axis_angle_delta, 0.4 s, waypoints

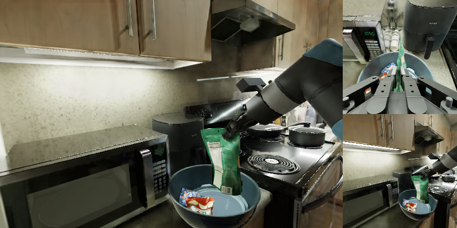R 469 49 310, 76 3 -65, 4 -100 0, 6. Camera 171 466 450, 81 -57 -14, -58 -81 -5

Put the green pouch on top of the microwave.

position: 4.3 5.4 17.8; rotation: 0.02 -0.06 1.00 5.9; gripper: 0.0
